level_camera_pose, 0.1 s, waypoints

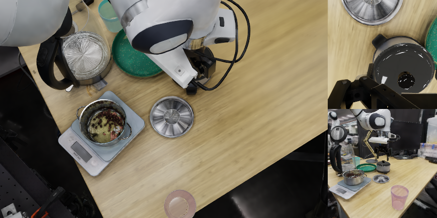R 61 749 385, 2 100 6, -71 -3 70, 88. Camera 861, 0 94 33, 100 0 0
R515687346502600506429497570088

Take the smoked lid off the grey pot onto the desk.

R518688351501600500429500571088
